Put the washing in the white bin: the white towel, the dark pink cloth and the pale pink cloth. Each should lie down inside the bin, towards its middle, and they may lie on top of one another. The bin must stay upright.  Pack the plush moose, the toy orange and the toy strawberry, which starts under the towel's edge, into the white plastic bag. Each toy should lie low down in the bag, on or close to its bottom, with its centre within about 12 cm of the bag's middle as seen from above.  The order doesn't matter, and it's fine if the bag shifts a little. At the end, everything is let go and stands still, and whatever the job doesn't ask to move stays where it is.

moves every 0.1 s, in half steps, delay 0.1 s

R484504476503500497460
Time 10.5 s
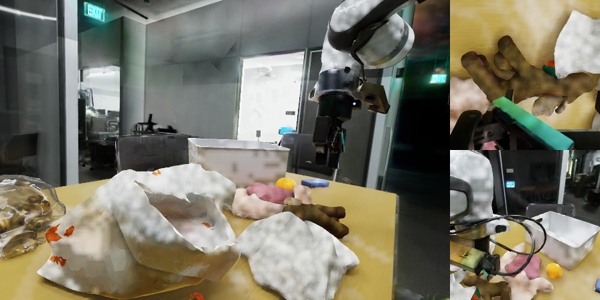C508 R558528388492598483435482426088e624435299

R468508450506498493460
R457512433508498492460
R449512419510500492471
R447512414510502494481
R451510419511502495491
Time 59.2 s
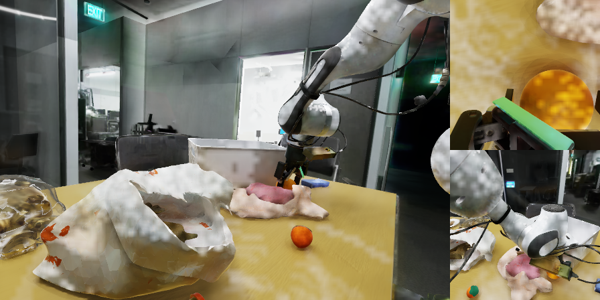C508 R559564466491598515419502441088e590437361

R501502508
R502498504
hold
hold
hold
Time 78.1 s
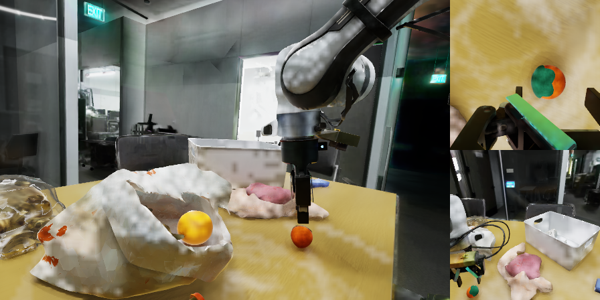C508 R544553376514599497477500403070e601431296

R506550504
R506546504
R506540504
R504536505
R504534505
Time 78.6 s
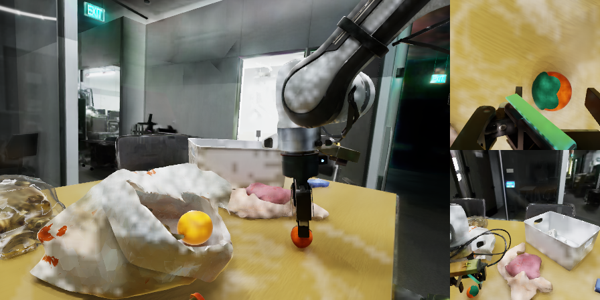C508 R545560376513599496477500403071e598429300

R504532505
R506532504
R506528504
R504524505
R504518505
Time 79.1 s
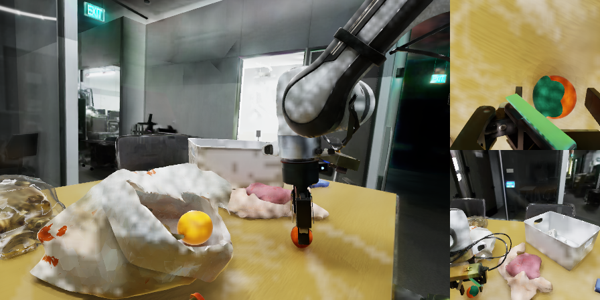C508 R545563376513599496477499403071e597429303

R502514506
R502512506
R502512506
R503510503
R503508501
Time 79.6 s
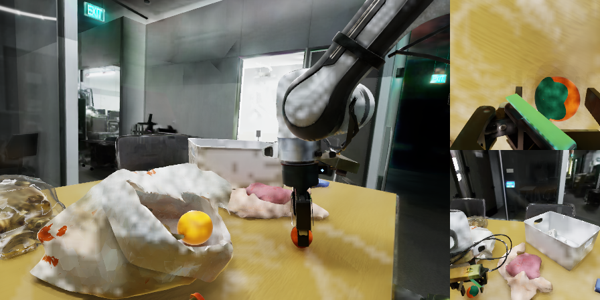C508 R545565376513599497477500403071e596428304

hold
hold
hold
hold
hold
R500498500500500500460
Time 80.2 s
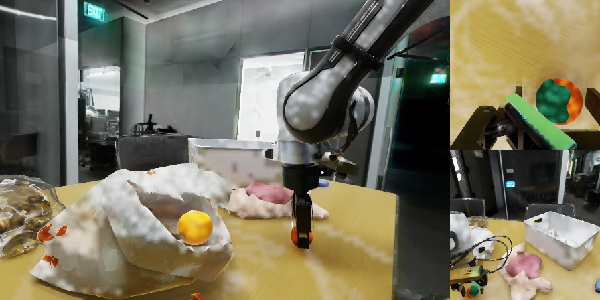C508 R545566376513599496476500403071e595428305

R500498500500500500460
R500498500500500500460
R500498500500500500460
R500498500500500500460
R500498500500500500460
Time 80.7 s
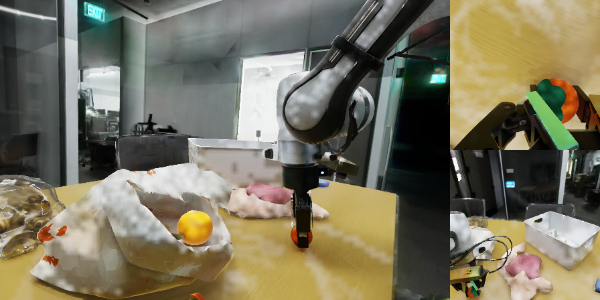C508 R545566376513599496476500403041e595428305

R500498500500500500460
R500498500500500500460
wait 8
R494450496502498504490
R487404495501496508490
R472362486501494513490
